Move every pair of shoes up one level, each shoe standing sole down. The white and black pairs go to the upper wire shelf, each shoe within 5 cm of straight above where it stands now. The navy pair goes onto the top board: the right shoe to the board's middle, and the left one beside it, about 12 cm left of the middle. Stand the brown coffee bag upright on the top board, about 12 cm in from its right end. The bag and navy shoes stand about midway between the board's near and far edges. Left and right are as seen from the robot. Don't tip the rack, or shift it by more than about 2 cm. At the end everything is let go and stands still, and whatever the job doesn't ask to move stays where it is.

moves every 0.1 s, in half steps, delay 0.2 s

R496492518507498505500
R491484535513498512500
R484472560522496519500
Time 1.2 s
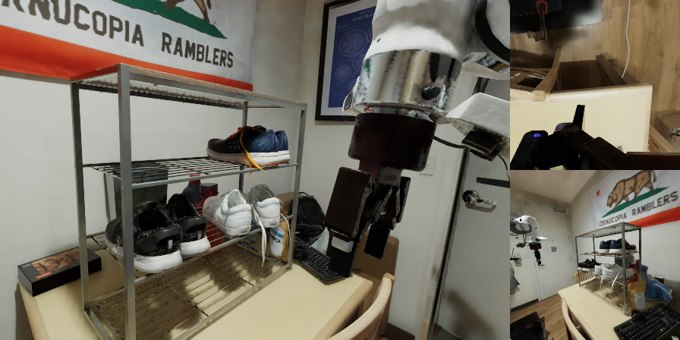C510 R530539317487599494429487431087e655483289

R483464578529496526500
R485458593534498531500
R487456599538498533500
R496466574531498524500
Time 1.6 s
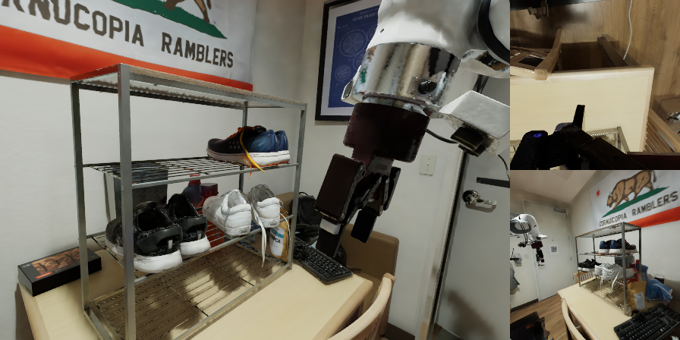C510 R527536323479598503431487429087e657484288

R498466574531500524500
R495462580533500527500
R497468568527500522500
R498466574531500522500
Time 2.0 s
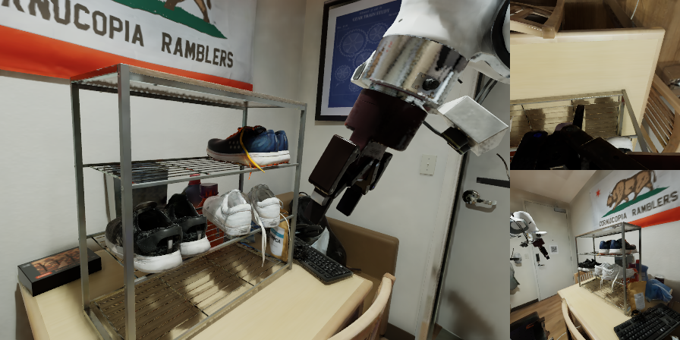C510 R524531334466593517433489427087e660488284

R497458582535500525500
R499466568528500520500
R502462575532500520500
R501454581535500523500
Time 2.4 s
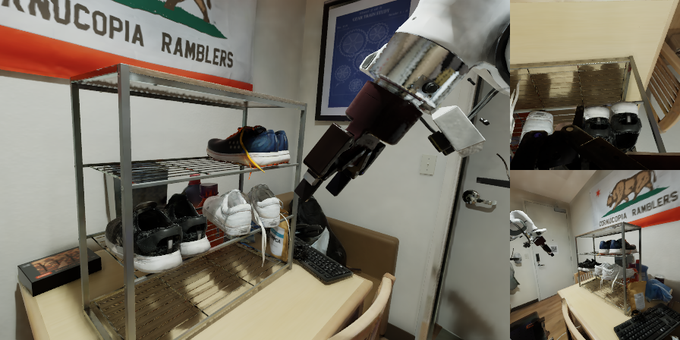C510 R522526343456585529434491426087e662491281

R502444593541500526500
R505442598543500528500
R510442592543500526500
R513444586541500526500
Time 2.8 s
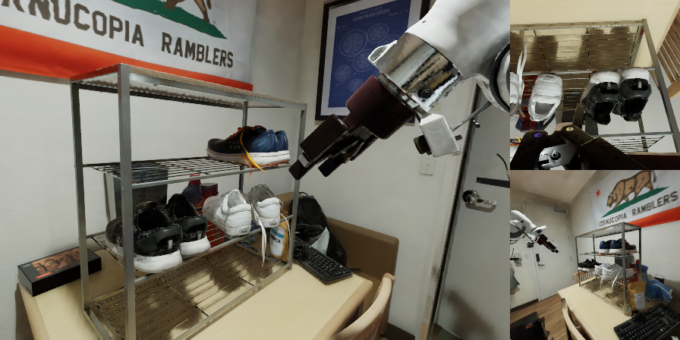C510 R520519354446573541435494425087e662494277

R514450575537500521500
R515454565534502519500
R514468544523502511500
R512480528515502506500
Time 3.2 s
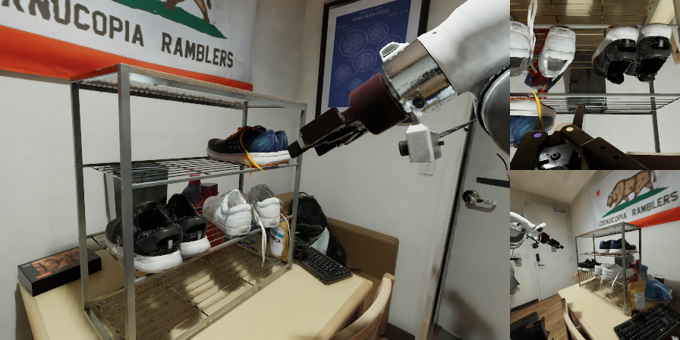C510 R520511366437557553435499424087e661496274

R512486516510500503500
R511490512508500501500
R511490512508500501500
R511492512508500501500
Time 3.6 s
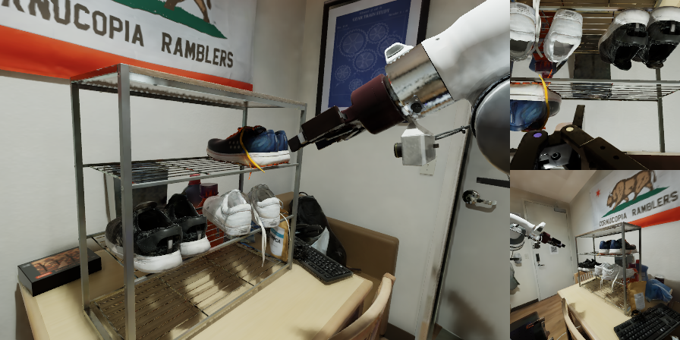C510 R521509369436552556434501425087e660496272

R509492509506500501500
R507496507
R504498503
hold
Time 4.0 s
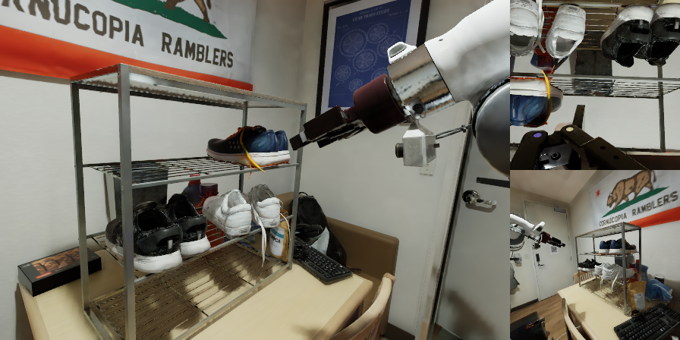C510 R522508370435550558435502424087e660497272

hold
hold
hold
R479514509501506496460
R457528518503512492460
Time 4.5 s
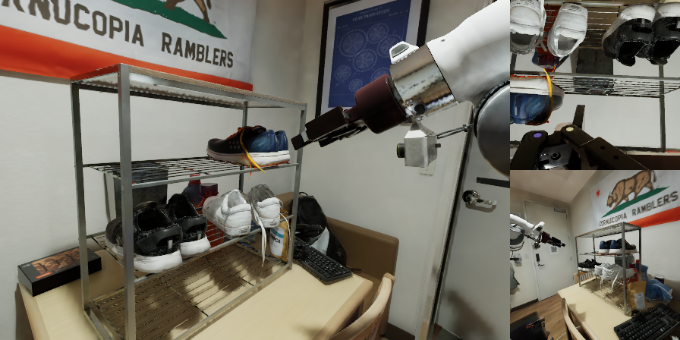C510 R522508370435550558434503425087e660497271

R434544527503518490460
R417554533501522492460
R411550534499522492464
R404548536497520496474
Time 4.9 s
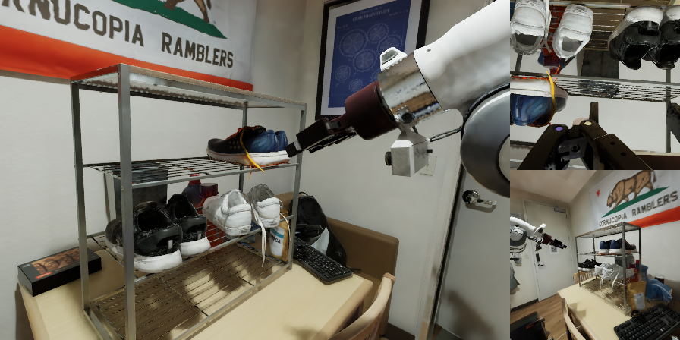C510 R519512372440550562431507428060e654494269

R400546535494518497484
R398546535494518499493
R396548534492516499500
R396550534492514501500
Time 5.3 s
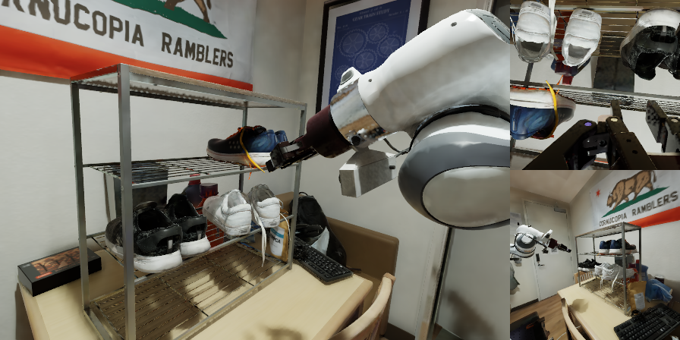C510 R509520377449551569425512435029e635488266

R396550534492514501500
R396550534492512503500
R396550534493512505500
R398550535493510505500
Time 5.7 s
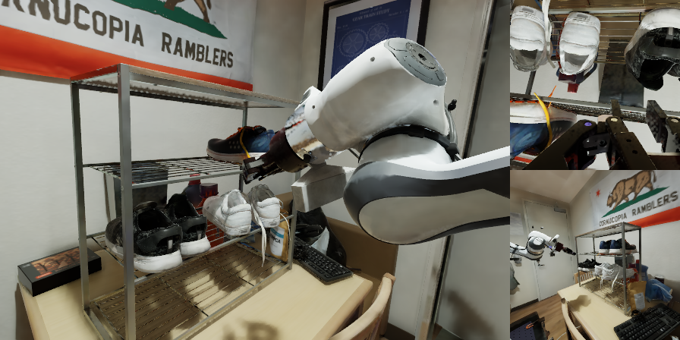C510 R498528383455552573420513441029e617484267

R403548531493510507500
R411542528493508507500
R420534522493506507500
R429526515493504507500
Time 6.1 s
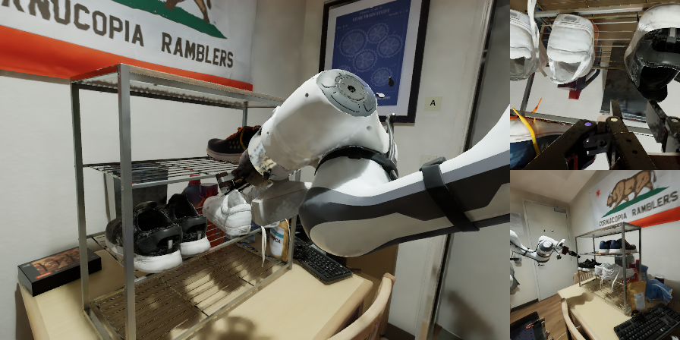C510 R488537390460553575417513446029e600483270

R436520510493504509500
R443514504493502509500
R449512503495502507500
R454510500495502507500
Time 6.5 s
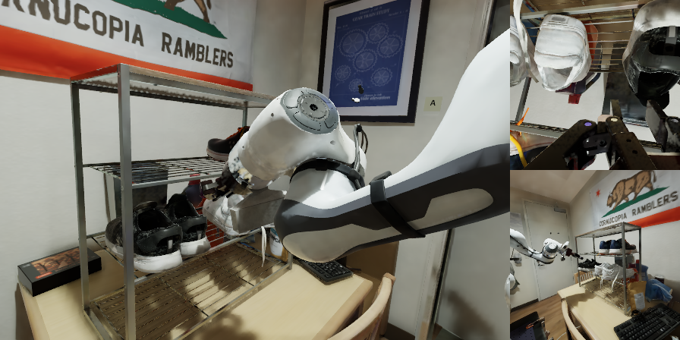C510 R481541394462553576415512448029e590484273

R456508498495502507500
R458508498495502507500
R458508498495500507500
R462506497495500507500
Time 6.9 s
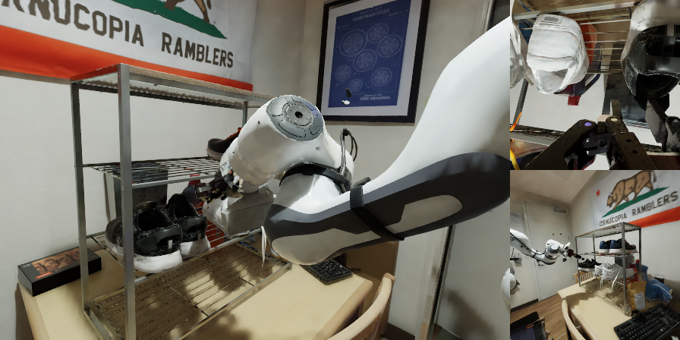C510 R478543396462553576414511449029e586485275

R467502493495500507500
R469500490495500507500
R471498488495500507500
R472498486495500507500
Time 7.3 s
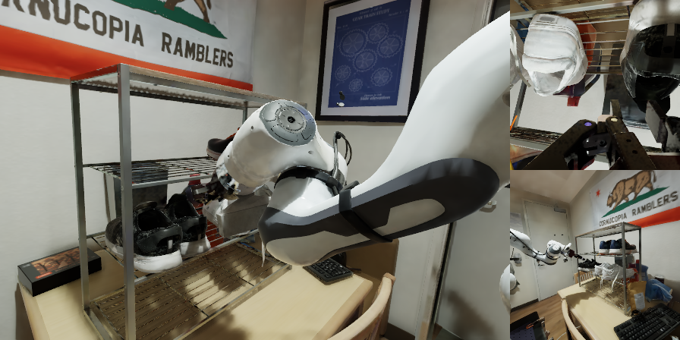C510 R477544397462553576414511450029e583485276

R471498488495500507500
R477498489495500505500
R485500494
R492500497
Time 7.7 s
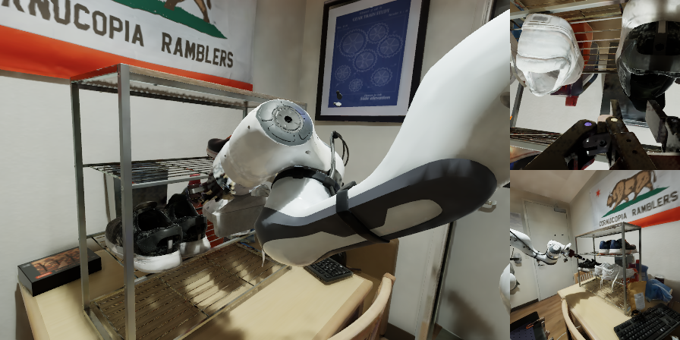C510 R475544396461552576414509450029e583485276

hold
hold
R504504501
R504502501
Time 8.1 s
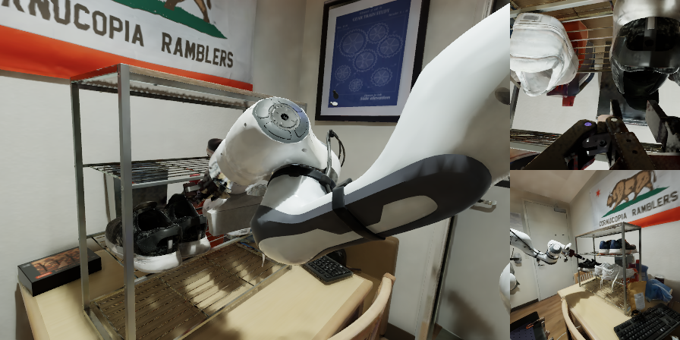C510 R473544395460553575414507450029e583485277

R504502501
hold
hold
hold
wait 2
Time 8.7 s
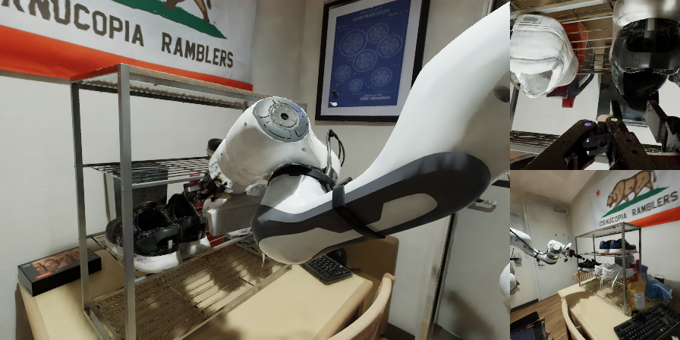C510 R473544395460553575414507450029e583485277

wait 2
R493502509502500500500
R483506518504502503500
R476510529505504505500
R471508538507504509500
R468502544507504509500
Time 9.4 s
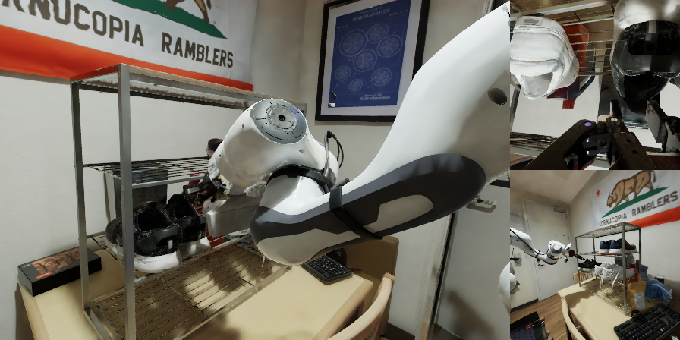C510 R472545396461554575414507450029e581485278

R465496548507502511500
R463498548507502509500
R463500548507500509500
R466508546507498507500
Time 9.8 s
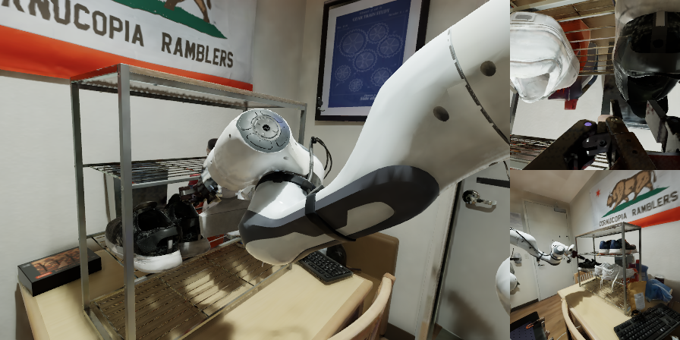C510 R469548402462553576412506452029e575487281

R468514546507498505500
R470520542508496501500
R473522539508494499500
R478514529508494499500
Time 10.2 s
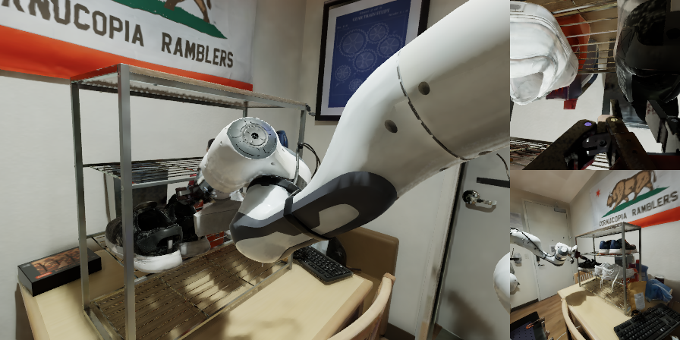C510 R466550408462552577412506452029e569489285

R481512524508492497500
R483510520511490495500
R484508514509490495500
R486508514511490495500
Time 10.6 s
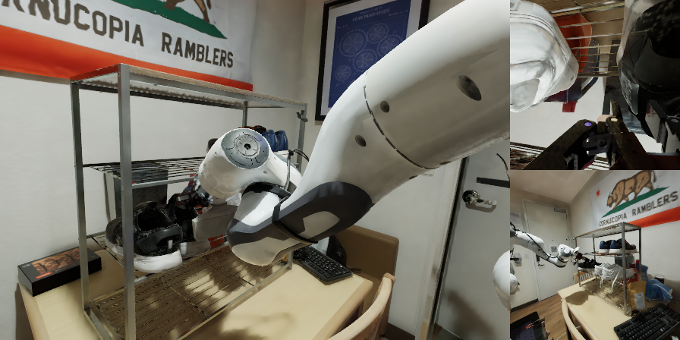C510 R464554413463552577413509452029e565491289

R486506514511488493500
R486504512509490495500
R486502512509490493500
R484502512509490493500
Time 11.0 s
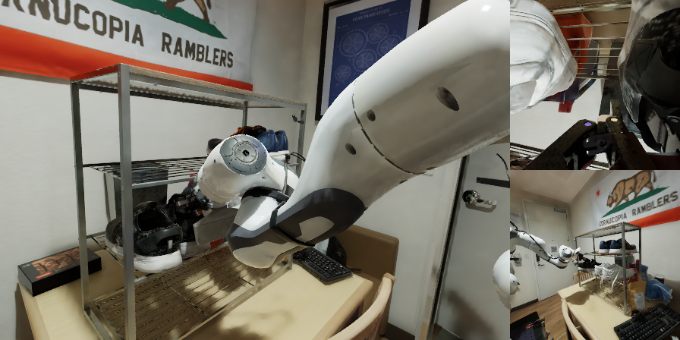C510 R463556414462552577415513449029e563492290

R484502512511488493500
R486502512511488493500
R488500511509490495500
R489498509506492499500
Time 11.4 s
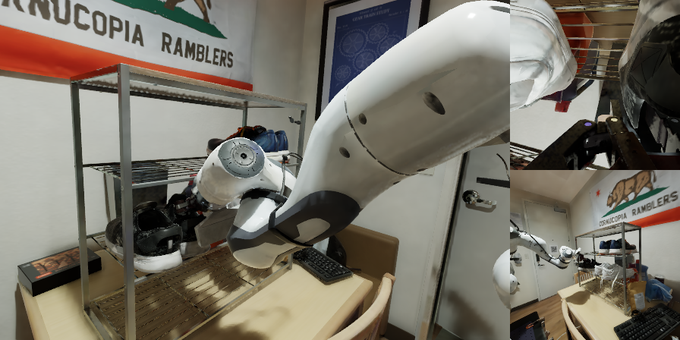C510 R463558415463552577417518447029e562492291

R487494506506494501500
R487494504506494501500
R488494502506494503500
R490494503506494503500
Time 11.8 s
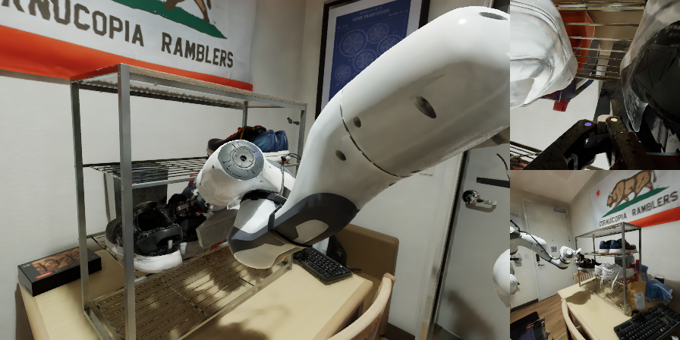C510 R462558416463551577418520447029e561493292

R492496503504496501500
R496498503
hold
hold
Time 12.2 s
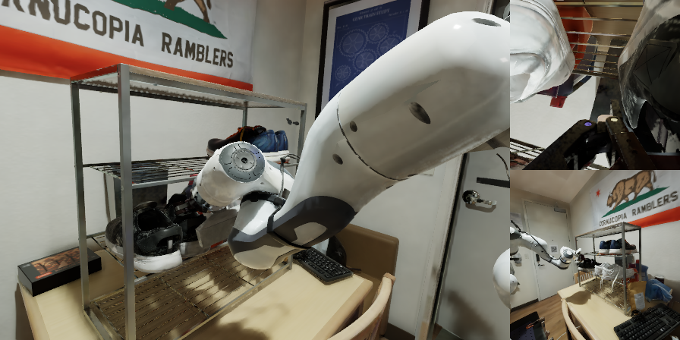C510 R461558416461550577419521445029e560493292

hold
hold
hold
R502500500500500502472
R502500500500500502472
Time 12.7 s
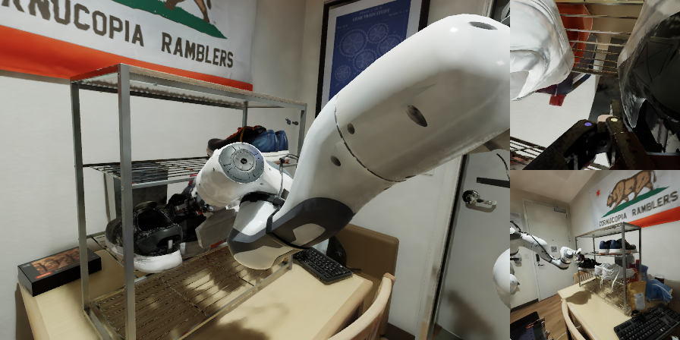C510 R461557417460549577419521445029e560494292

R502500500500500502475
R502502500500500500485
R502502498500500500491
R502502498500500500492
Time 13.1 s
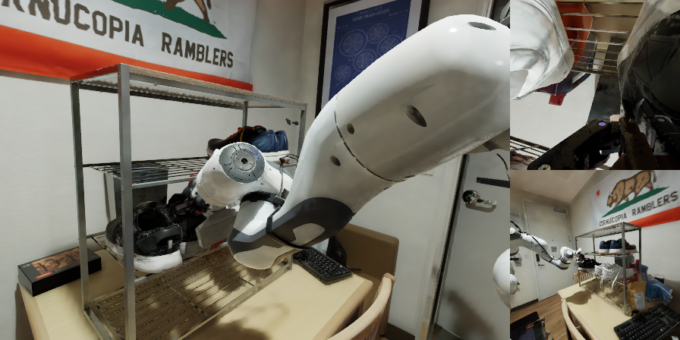C510 R461557417460549577419521445010e560494292

R502502498498500500492
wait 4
R506496497502500502492
R509488495503500504492
R509490493
R507490493
R507488493
R505488495
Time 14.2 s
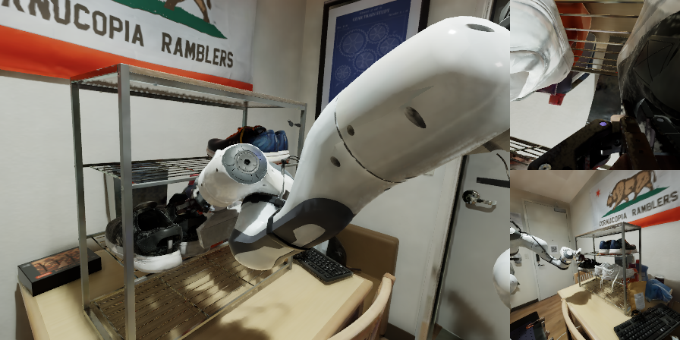C510 R461557417459549577419520445009e560494292

R505488495
R505488495
R505488495
R502490498
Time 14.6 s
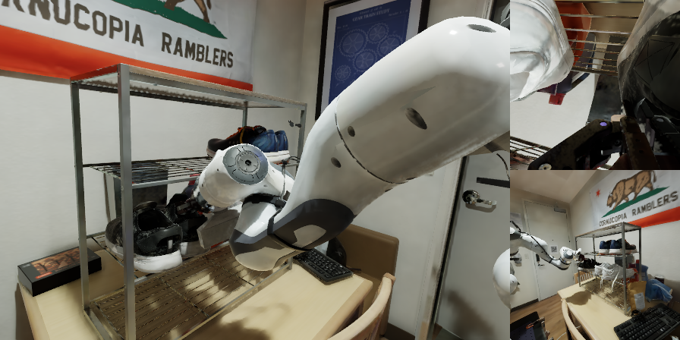C510 R461557416459548577419520445008e560494291

R500490502
R499492506
R499494506
R497496504
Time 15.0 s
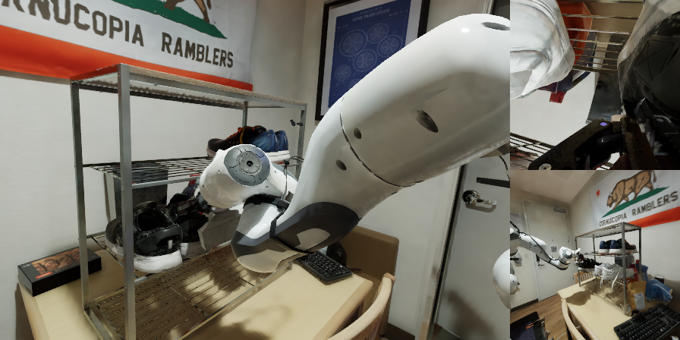C510 R462556415459548578419521445008e561494290

R496498501
R496500501
R496500501
R517490496502500498493
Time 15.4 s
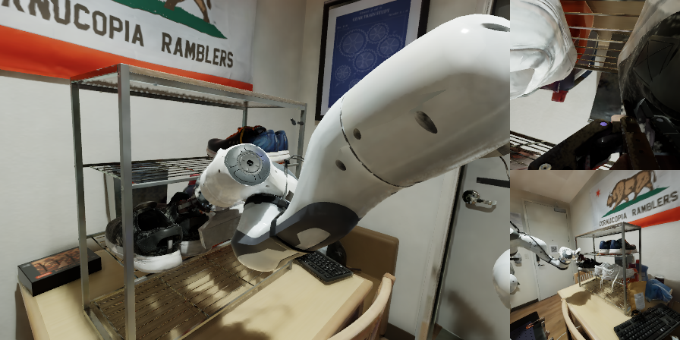C510 R462556416459547578419521445008e561494289

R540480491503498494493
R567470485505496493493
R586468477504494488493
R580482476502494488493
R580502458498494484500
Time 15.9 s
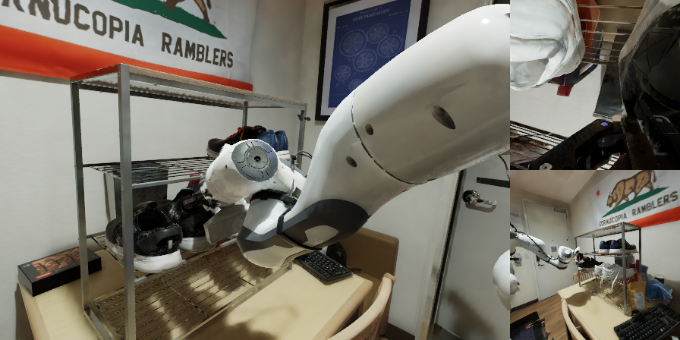C510 R467551416460545580418522446004e563493287

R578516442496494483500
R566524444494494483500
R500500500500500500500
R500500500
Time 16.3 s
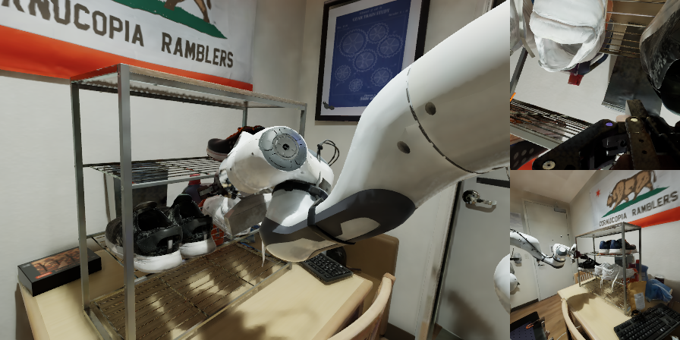C510 R476544412460542581419526447001e570491280

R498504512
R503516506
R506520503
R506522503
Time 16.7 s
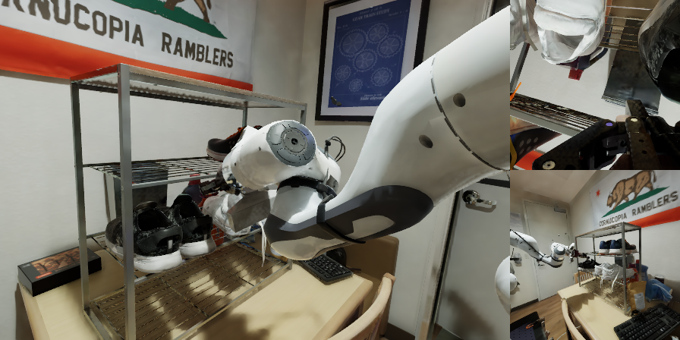C510 R476540410458541581419525446001e573490278

R506522503
R515536490495502493528
R523552477491504493528
R528554459484506496525
R528550445480510497515
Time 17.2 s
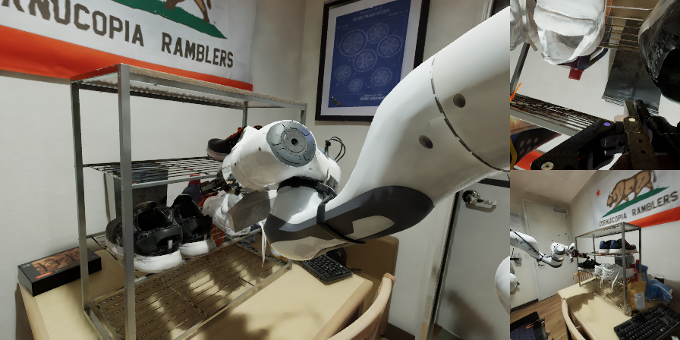C510 R477541410459541581419525447008e573490278

R516534444476512501507
R507520448475510503500
R502512458475508503500
R500514470478506501500
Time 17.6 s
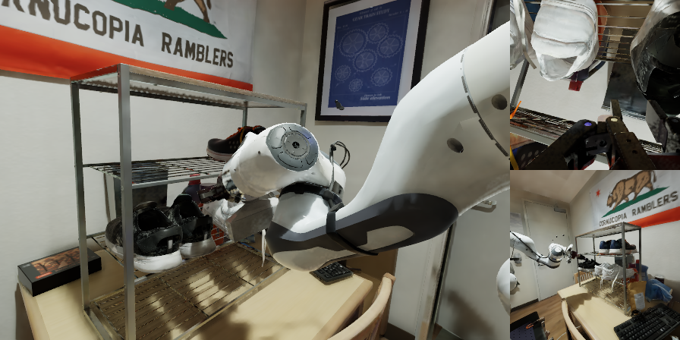C510 R478544404461545580417520448029e576490275

R495518479480504499500
R492520485480504499500
R488520486482504500500
R486522484482504500500
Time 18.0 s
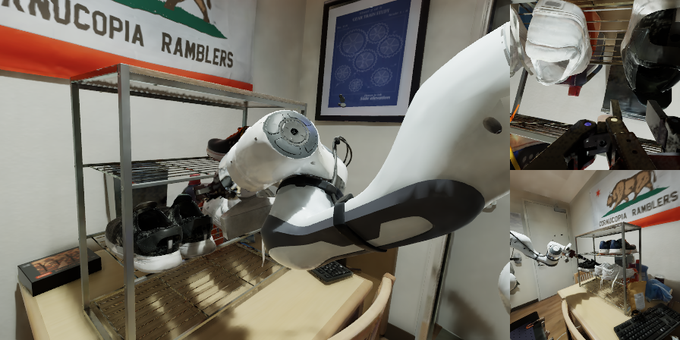C510 R477543400461548579415515449029e580488274

R484522482482504500500
R484526482482502498500
R490526485484502498500
R494528487486500496500
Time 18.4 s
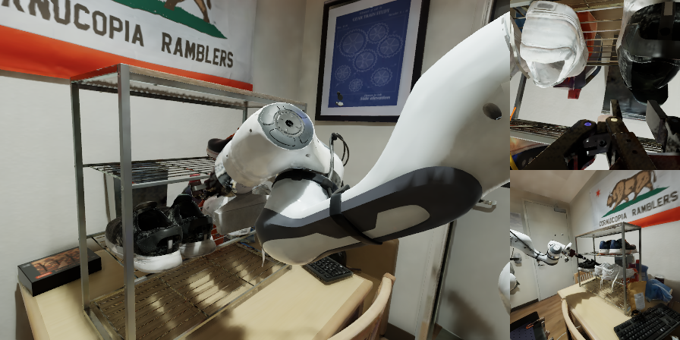C510 R475542399461550578414511450029e581487275

R497528490489500494500
R497528490489500494500
R497526490489500494500
R497522492491500495500
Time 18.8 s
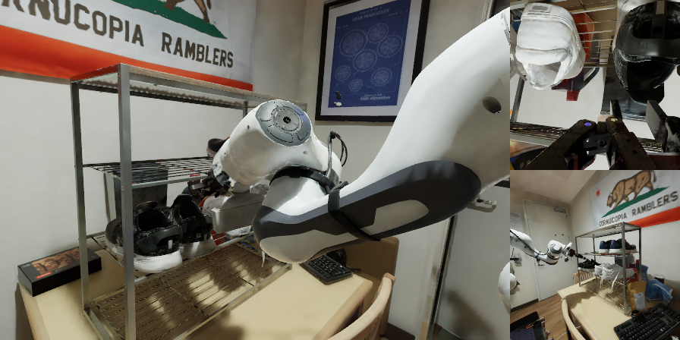C510 R474543399461551577414509450029e581486276

R497514494492500497500
R499508496
hold
hold
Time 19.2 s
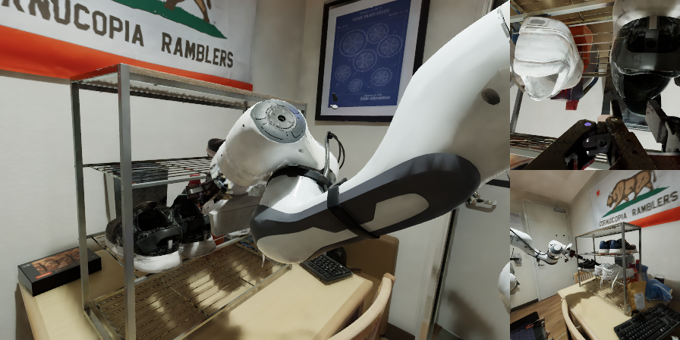C510 R474546397462555575413508451029e582485278

hold
hold
hold
R502496502
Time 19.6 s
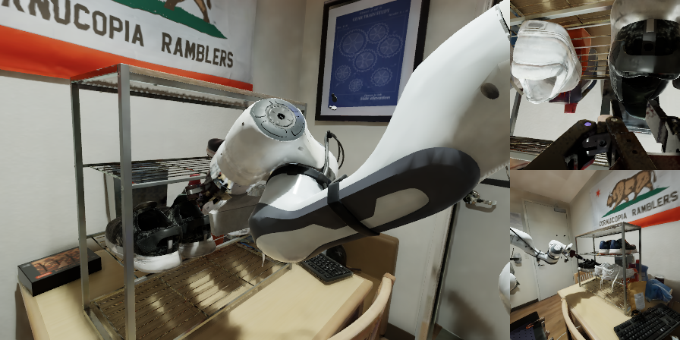C510 R474546397462556574414508450029e582484279

R502498502
R502498502
R502496502
R502496502
R502498502
R502498502
R502498502
R502498502
R502498502
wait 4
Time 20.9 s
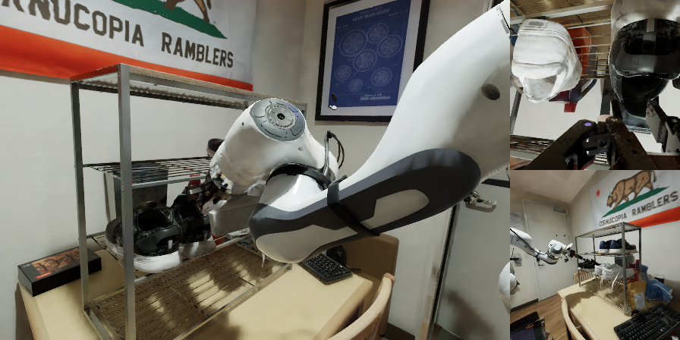C510 R474546397462555574414508450029e582484278

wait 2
R496498514503502504500
R488496527505504509500
R479498537507504511500
R468500542506502513500
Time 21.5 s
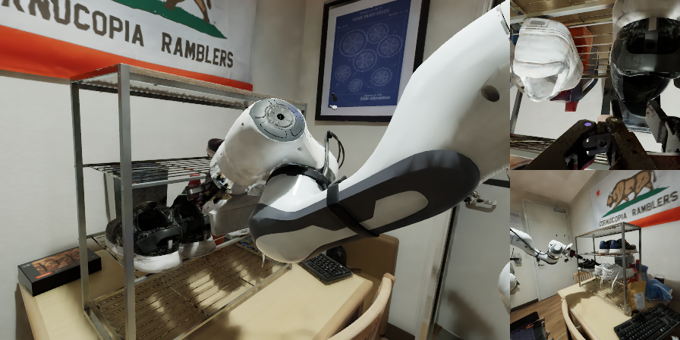C510 R474546398463555575413509451029e581485278

R462506545504502513500
R460510545503500510500
R460516543503498508500
R460520541503496506500
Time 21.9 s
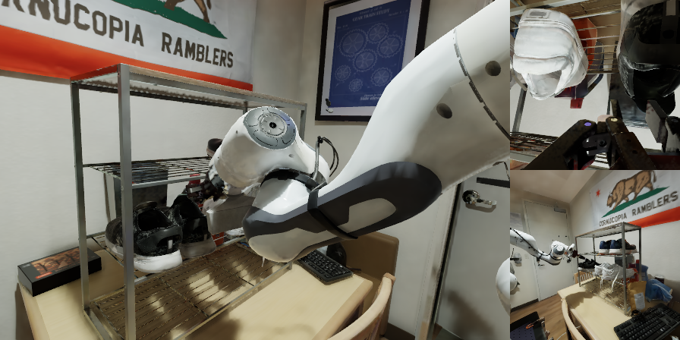C510 R473547404464553577412508453029e576487280

R463524537504494503500
R463524531504492501500
R467516520506492501500
R470514516506488497500
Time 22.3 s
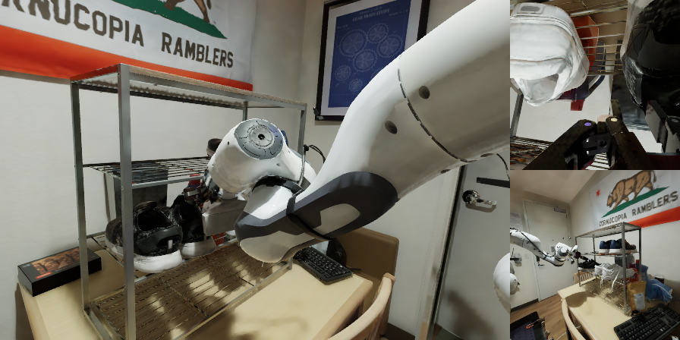C510 R470551411464552577412508454029e569489285

R472512512509486495500
R475508509506488497500
R477506507507488495500
R477504507507486495500
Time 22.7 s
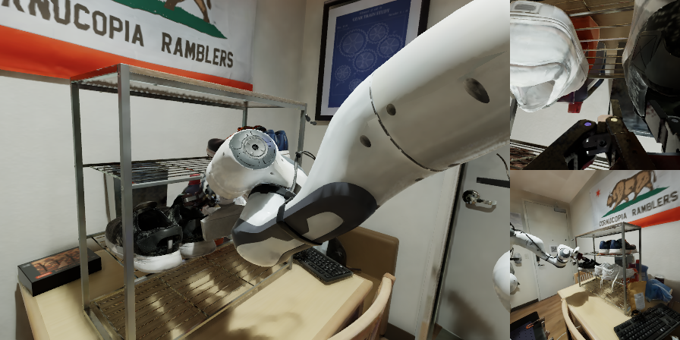C510 R468554414464552578413512452029e566490288

R475504503506488497500
R475508503506486497500
R475510503507486495500
R477506503507486495500
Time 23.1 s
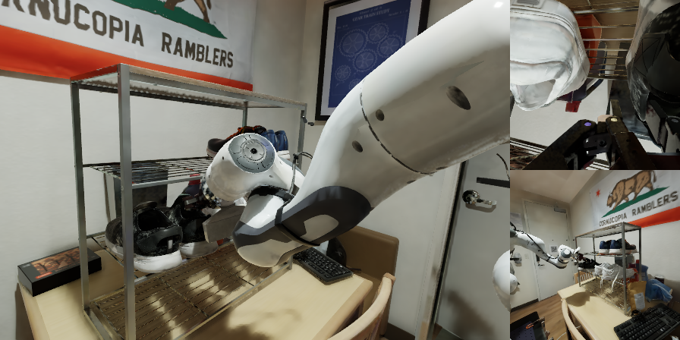C510 R468555416464552578415516450029e564491289

R477504503507486495500
R480500501504488497500
R480496499504490499500
R480494497502492502500
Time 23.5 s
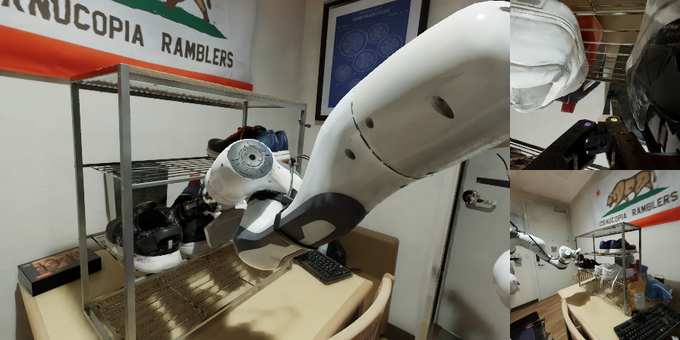C510 R467558417464551578417521448029e563492290

R480494497502492502500
R480494497502492502500
R480494497502492502500
R484494496501494504500
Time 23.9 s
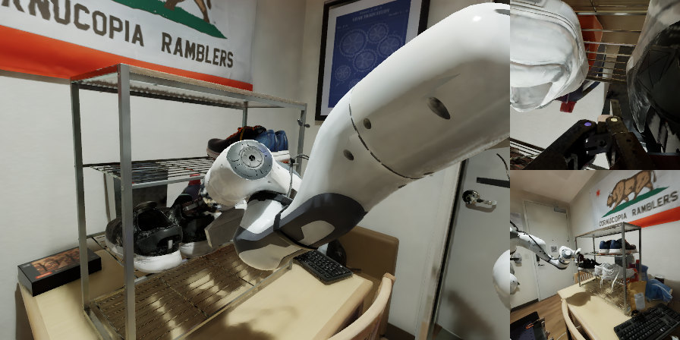C510 R467558417464551578418522448029e562492290

R488496496
R494498497
R497500496
hold
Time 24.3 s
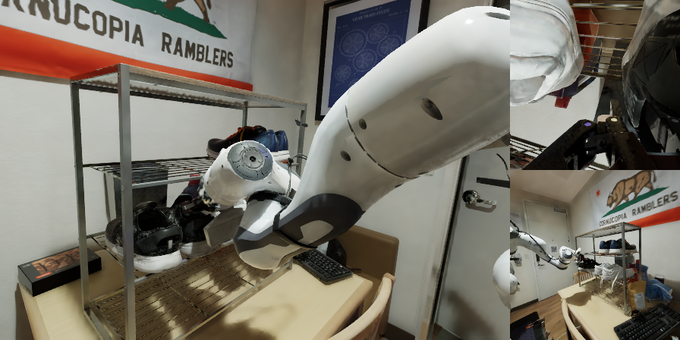C510 R465557417462550578419522446029e562492291

hold
hold
hold
hold
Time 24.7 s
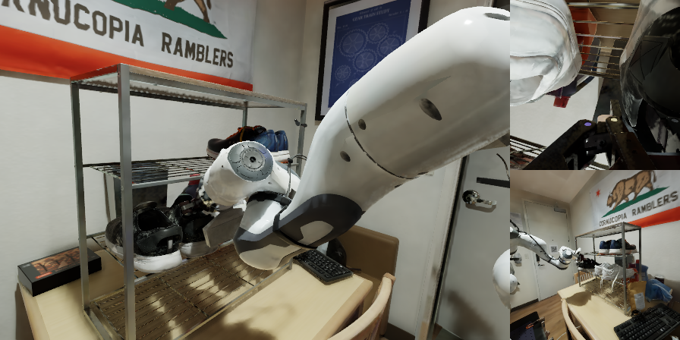C510 R465557417461550577419521445029e562492291

R502500498498500500472
R502500498500500500472
R502500498500500500475
R502500498500500500485
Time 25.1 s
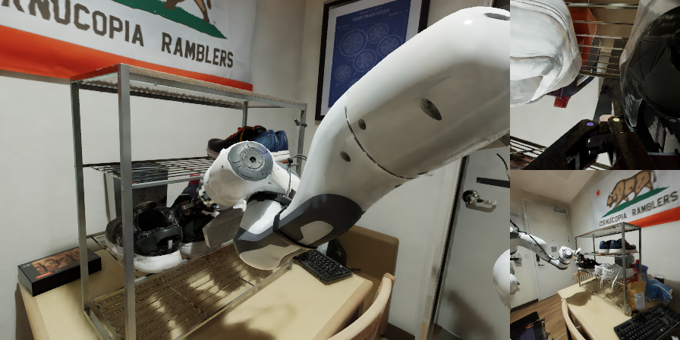C510 R465557417461550577419521446021e562492291

R502500500500500500491
R502500500498500500492
R502500500498500500492
hold
